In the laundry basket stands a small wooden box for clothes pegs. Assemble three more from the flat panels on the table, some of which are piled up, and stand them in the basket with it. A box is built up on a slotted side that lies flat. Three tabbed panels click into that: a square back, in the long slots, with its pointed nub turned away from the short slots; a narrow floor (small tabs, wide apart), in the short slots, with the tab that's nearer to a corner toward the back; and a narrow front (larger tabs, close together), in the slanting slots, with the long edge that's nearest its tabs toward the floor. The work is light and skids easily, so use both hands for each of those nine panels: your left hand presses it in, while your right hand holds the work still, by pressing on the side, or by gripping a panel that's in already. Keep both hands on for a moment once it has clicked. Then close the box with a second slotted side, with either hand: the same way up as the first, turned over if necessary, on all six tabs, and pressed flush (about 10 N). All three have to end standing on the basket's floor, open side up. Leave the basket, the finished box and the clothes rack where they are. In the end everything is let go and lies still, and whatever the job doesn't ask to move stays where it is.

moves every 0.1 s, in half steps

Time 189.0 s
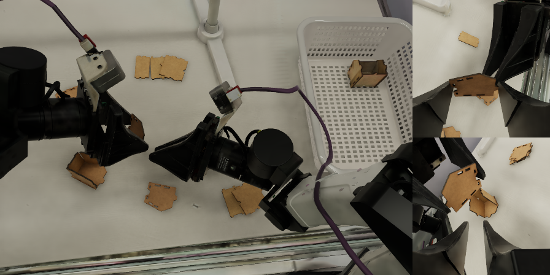C568 R491652301409510540536566566021 L487643304582547534552469420060

R465520486563514473500 L452540479461472546490
R464514484563514473500 L455540475461472546490
R466514484563514473500 L451538472460474548490
R466514484561514473500 L449542468458474550490
R466512484561512473500 L445540468458476552490
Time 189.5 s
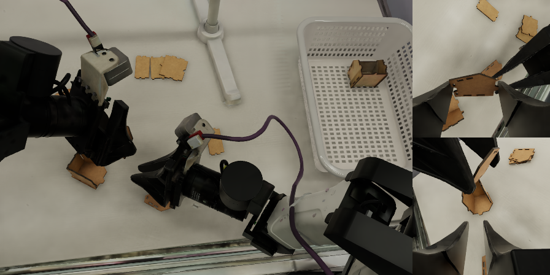C568 R484658293411512544545534582021 L480647302561571534570471435060

R462506484561510475500 L443536465458476552490
R455498485556508482500 L440528465460478552490
R449492488549506489500 L440524463462480554490
R450502496537504496500 L440522463462482554490
R451512503528504501500 L440520463462484556490
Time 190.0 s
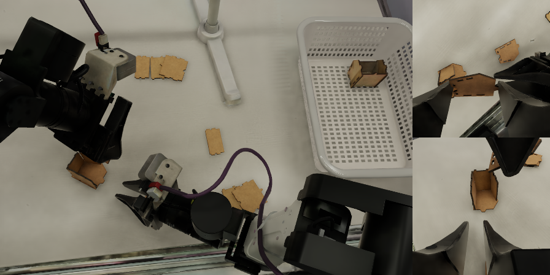C568 R478663288412513545546507588021 L473648301538589526582480447060

R458520511518504504500 L438520461463486556490
R464524514511504505500 L436518461463488558490
R472506513509504507500 L442516465468490555490
R477490511509504509500 L449514472470492551490
R481476510509502511500 L462524482477494542490
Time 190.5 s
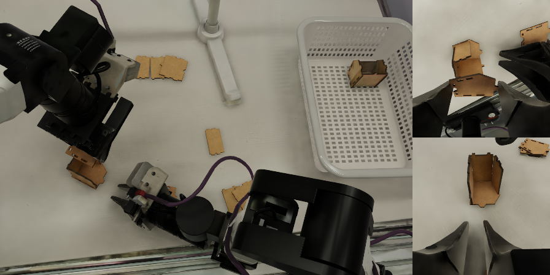C568 R474673289413515546547502588021 L466651299507599510589498454060

R481470508507502511500 L472534485482496532490
R483472506507502509500 L478540483487496523490
R483474506505502509500 L482538484490498515490
R485476504505502507500 L486538482493498511490
R485476504505502507500 L488540481493498509490
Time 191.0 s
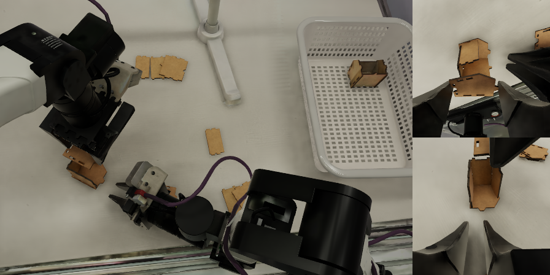C568 R473672289413513547547501588021 L464656299499600506589504455060

R487478505505502507500 L488534481493498509490
R492484501504500504500 L490530481491500509490
R496488498 L490528479491500509490
R498494498 L489532477491500509490
R498494498 L487532474491500509490
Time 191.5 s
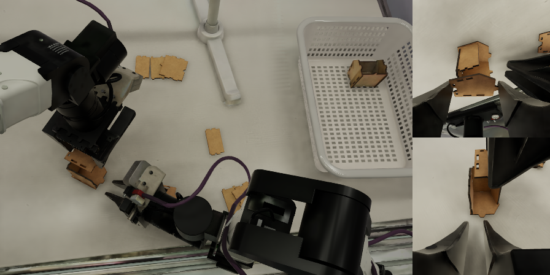C568 R472671290413510547548501588021 L464659299498600505589504455060

R500496500 L487528474491500509490
R500496500 L487522476491500509490
R500496500 L488520479491500509490
R500496500 L489518477491500509490
R500496500 L489516477491500507490
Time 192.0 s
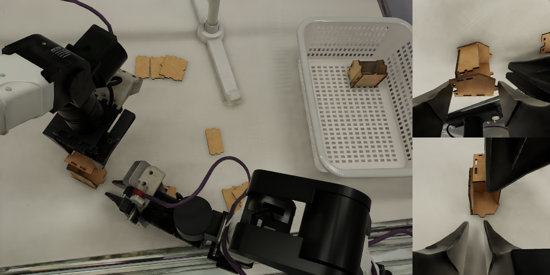C568 R472671290413510547548501588021 L464661299498600505589504455060

R500496500 L488514479491500507490
R500496500 L488514479491500507490
R500496500 L488512481493500507490
L492508485495500506490
L493504489
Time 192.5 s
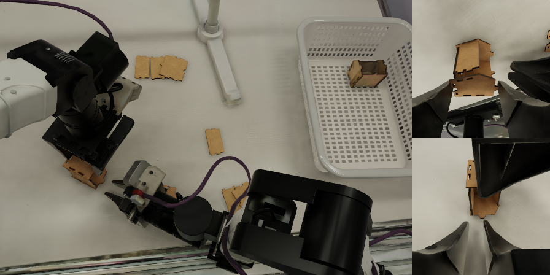C568 R472670290413510547548501588021 L463662296495600502589505454060

L497500494
L496498496
L498498496
L498498498
L500500500
L502502502
L502508502
L502514504500498502490
L500518502
L500520502
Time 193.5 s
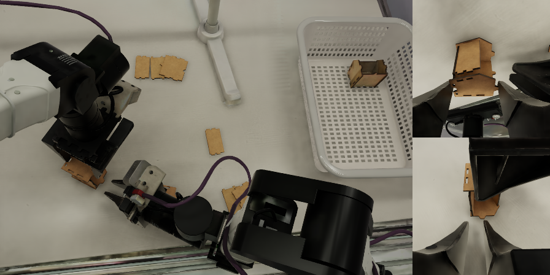C568 R472670290413510547548501588021 L462664296493600500589506455060

L502514504
L505510507
L507508509
L509508511
L509514511
L511518513
L511524513502500496490
L511530513
L512540515
L512548515
L511554513500500498490
L509562511
L509562511498500498490
L509562511
L511560513
L511558513
L509554511
L507550509498500500490
L507540509
L507532509498500498490
L507530509
L507528511500500498490
L507528511
L507528511
L507528511
L507528511
L507528511
L507528511
L507528511
L507528511
L507528511
L507528511
L507528511
L507528511
L507528511
L505524509
L505522507
L505516509
L505508509
L505506509502500498490
L505504511
